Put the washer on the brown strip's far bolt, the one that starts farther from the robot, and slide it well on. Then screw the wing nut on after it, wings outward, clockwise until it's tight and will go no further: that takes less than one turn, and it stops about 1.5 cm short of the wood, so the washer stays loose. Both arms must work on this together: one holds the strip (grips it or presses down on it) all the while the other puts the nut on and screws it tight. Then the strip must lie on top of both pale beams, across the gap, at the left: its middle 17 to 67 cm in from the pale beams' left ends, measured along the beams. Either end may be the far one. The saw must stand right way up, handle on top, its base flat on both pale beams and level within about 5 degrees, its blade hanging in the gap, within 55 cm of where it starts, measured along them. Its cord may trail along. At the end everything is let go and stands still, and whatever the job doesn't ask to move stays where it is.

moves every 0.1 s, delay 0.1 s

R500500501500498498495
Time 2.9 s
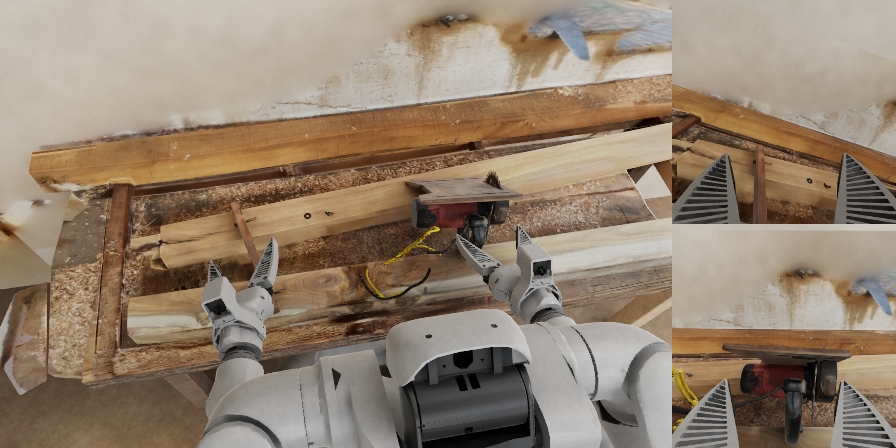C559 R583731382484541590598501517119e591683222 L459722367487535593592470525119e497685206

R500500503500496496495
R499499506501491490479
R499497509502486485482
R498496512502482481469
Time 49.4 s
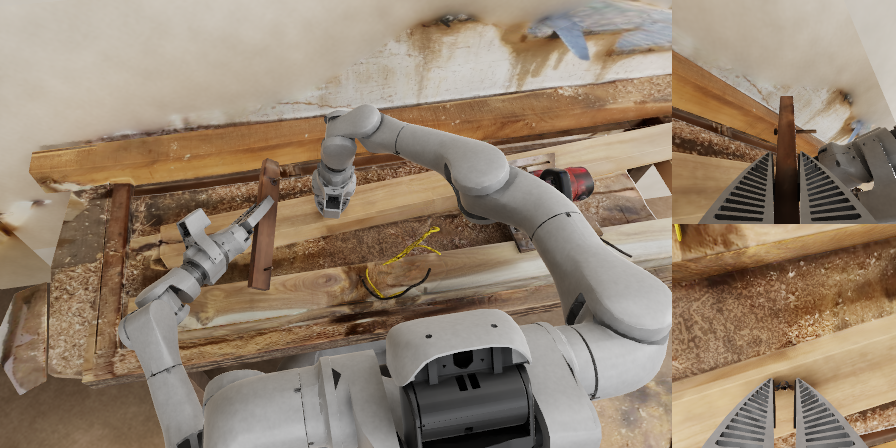C559 R500781425493599511400492505022e566676365 L463746412547527584568429485027e447718261

hold
hold
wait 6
R500490499
R500482499
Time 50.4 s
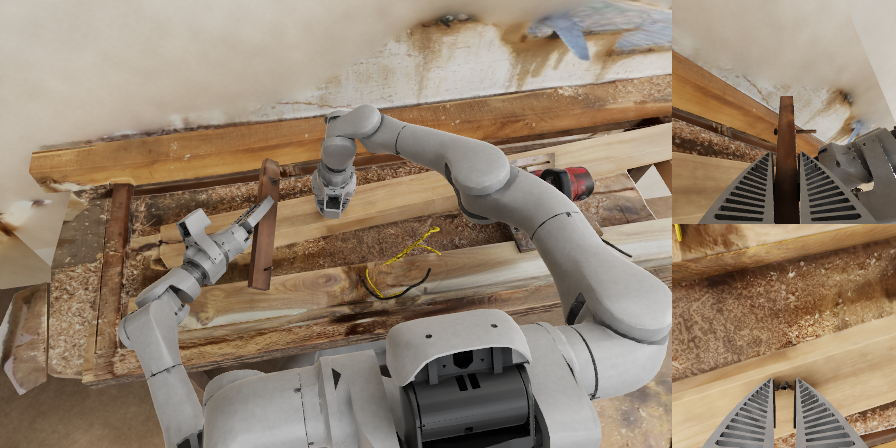C559 R500781425493599511400493505022e567675365 L463746412547527584568429485027e447718261

R498466501502491503490
R496456502505482505490
R496454503509472508490
R496457503511466509490
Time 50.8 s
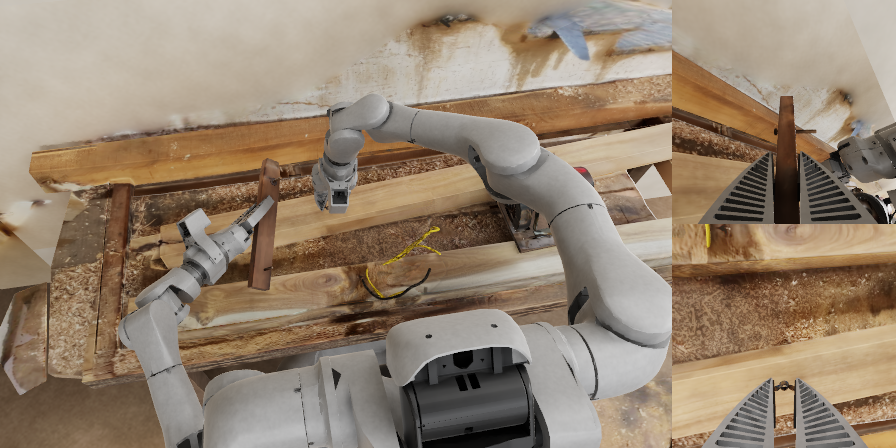C559 R498770424486598514402488487022e577667371 L463746412547527584568429485027e447718261

R498459501511463509490
R497460500510464509490
R497461498511464508490
R495462498512463508490
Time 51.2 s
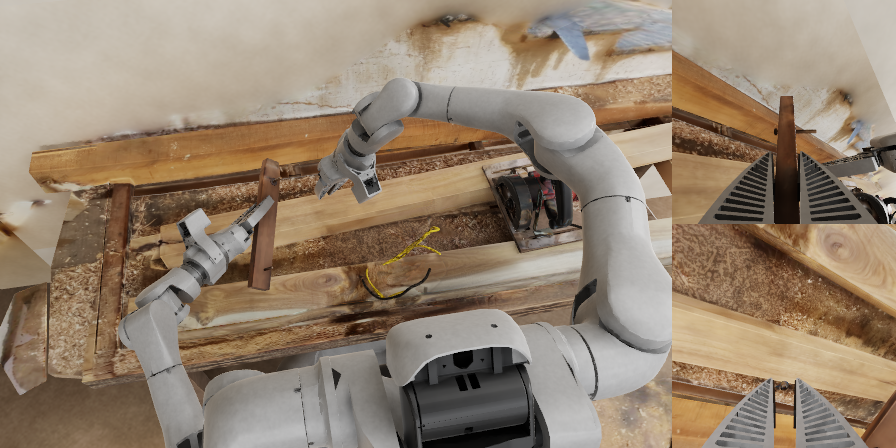C559 R496756424465592516424482438022e592657374 L463746412547527584568429485027e447718261

R491463498513464508490e525489498
R491466498514465508490e525492497
R490474495516467507490
R486475497518468507490
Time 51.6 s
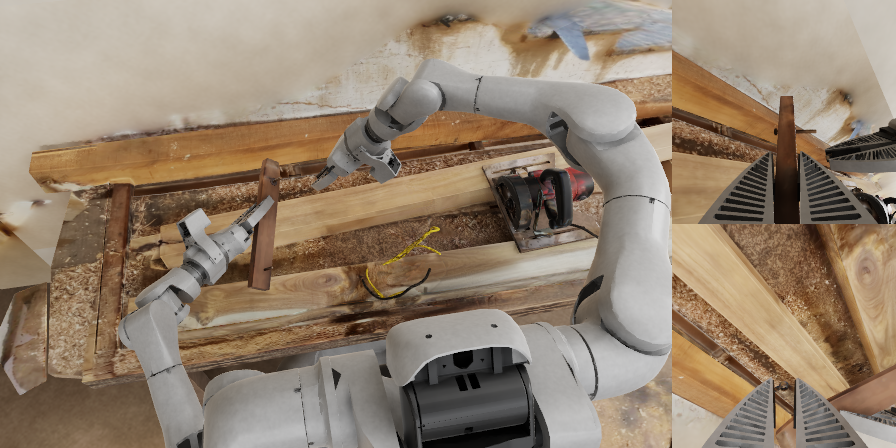C559 R492743423447584510473495404022e603652374 L463746412547527584568429485027e447718261

R481474497520468508490
R479476498522468508490
R478479497523469508490
R477481496523469508490
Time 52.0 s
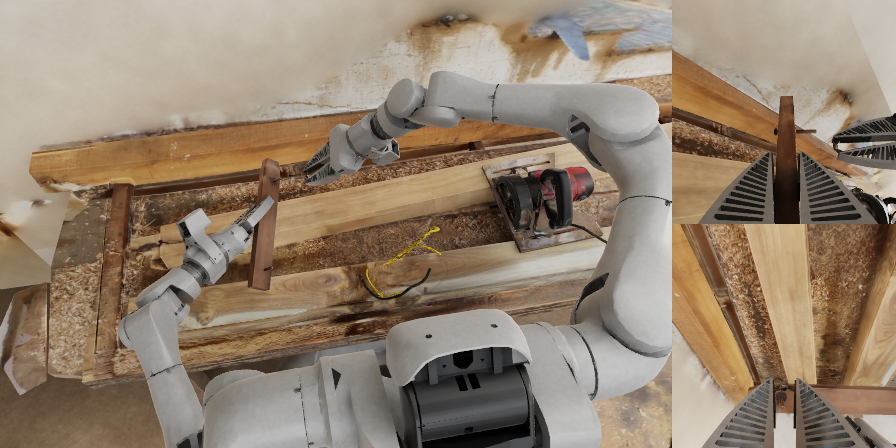C559 R485736422435576508517524404022e609651372 L463746412547527584568429485027e447718261

R481484495519475507490
R485489496515480505490
R491494497509487503490
R493495498505492503490e499509500
